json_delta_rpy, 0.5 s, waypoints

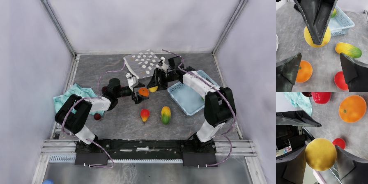R 313 -43 180, 13 80 -59, 14 -60 -78, 56. L 290 -1 169, 24 -97 -8, -97 -24 4, 89. Camera -165 16 950, 50 2 -87, 0 -100 -3

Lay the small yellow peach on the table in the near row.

{"right": {"grip": 0.55}, "left": {"position": {"x": 19.5, "y": -42.7, "z": 11.9}, "rotation": {"roll": -1.4, "pitch": -2.0, "yaw": 0.9}}}
